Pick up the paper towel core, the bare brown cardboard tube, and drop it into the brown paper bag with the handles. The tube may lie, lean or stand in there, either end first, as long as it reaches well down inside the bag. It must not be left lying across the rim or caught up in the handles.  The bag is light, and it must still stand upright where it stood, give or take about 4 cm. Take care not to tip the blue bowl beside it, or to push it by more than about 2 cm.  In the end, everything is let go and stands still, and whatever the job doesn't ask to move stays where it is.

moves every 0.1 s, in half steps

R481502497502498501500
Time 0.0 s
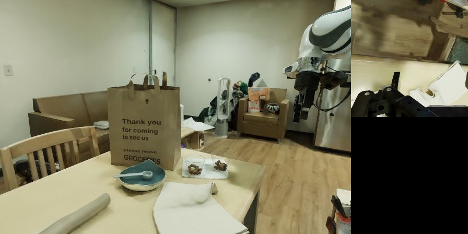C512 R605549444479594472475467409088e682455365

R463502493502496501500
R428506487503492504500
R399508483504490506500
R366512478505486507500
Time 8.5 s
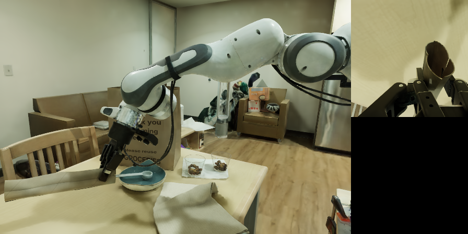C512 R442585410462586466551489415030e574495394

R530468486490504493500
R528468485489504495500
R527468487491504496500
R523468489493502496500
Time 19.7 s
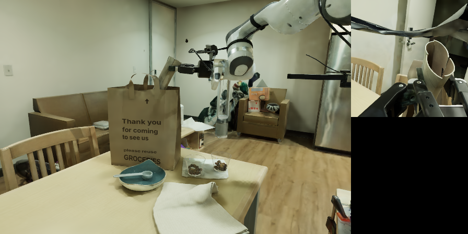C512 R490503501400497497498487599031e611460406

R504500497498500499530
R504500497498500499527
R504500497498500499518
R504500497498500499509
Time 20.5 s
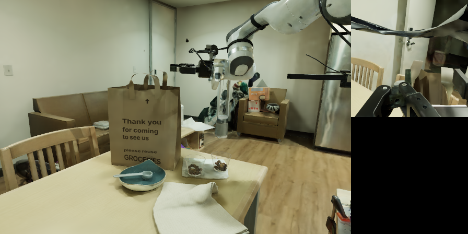C512 R491502501400497498498488599060e612460406

hold
hold
hold
R514498498497500492510
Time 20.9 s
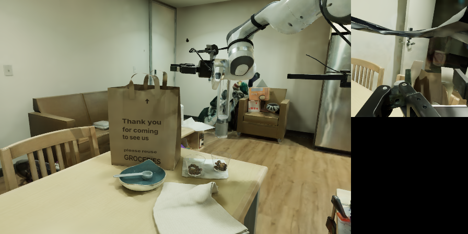C512 R491502500400497497498488599061e612459405

R528494498494502486510
R557472497488504471525
R579452495481506462517
R586432489481508462516
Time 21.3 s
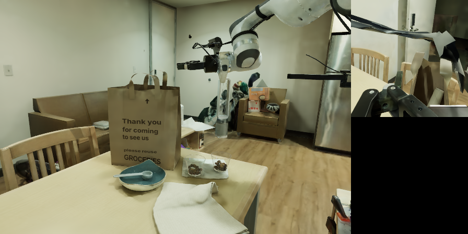C512 R497502500400509497496494600081e616457404

R582420483482508464507
R565432481485508472500
R549448482487506476500
R529470488490506484500
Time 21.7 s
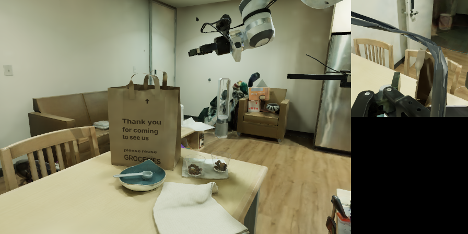C512 R509488498403526497498503600087e629450397

R514486494495504488500
R504498500497504492500
R499504502500504496500
R496504504
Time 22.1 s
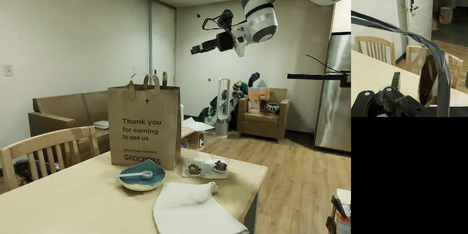C512 R511487497404529497499506600087e631450396

R496504504
R496500504
R496500504
R496498503
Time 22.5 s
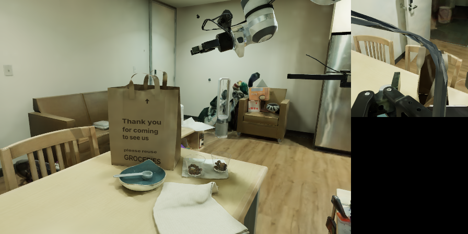C512 R511487497404529498500505600087e631450396

R496498503
hold
hold
hold
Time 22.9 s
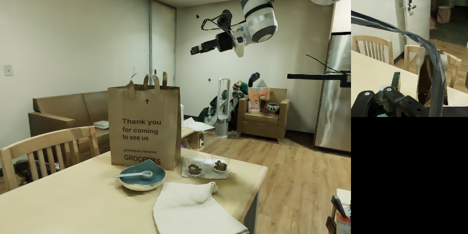C512 R511487497404530499500505600087e631450395

hold
hold
hold
hold
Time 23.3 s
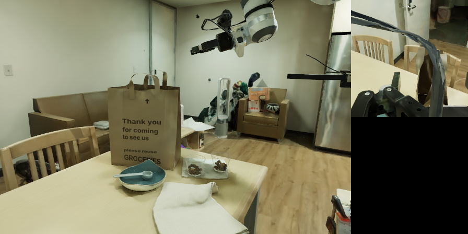C512 R511487497404530499501505600087e631450395

hold
hold
hold
hold
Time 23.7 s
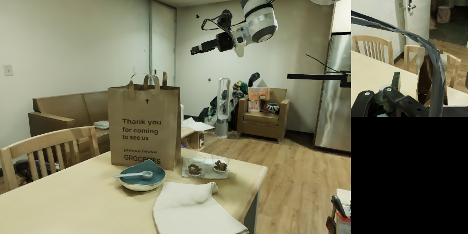C512 R511487497404530499501505600087e631450395

hold
hold
hold
hold
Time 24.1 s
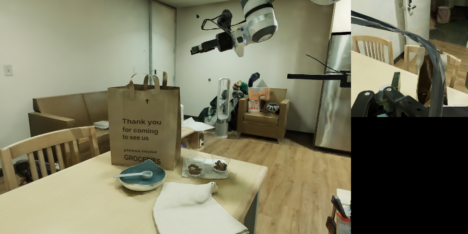C512 R511487497404529499501505600087e631450395

done
